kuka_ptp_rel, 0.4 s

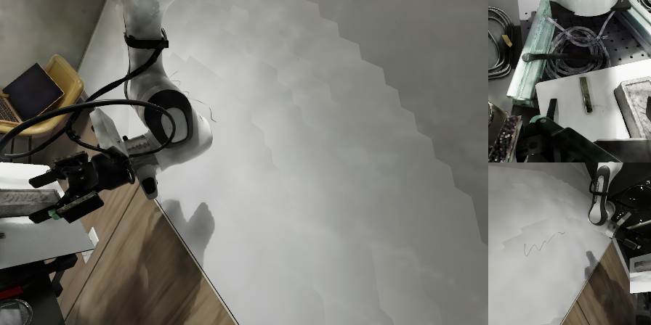R joints -2 15 -8 -133 1 102 -4, 290 -53 139, -73 12 -68, 14 99 3, 88. Camera 138 -462 499, 83 49 -25, 54 -65 54

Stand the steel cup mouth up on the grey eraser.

PTP_REL {A1 -9.51, A2 11.39, A3 -5.81, A4 13.27, A5 0.94, A6 -9.29, A7 -4.12}
GRIP(88.3)
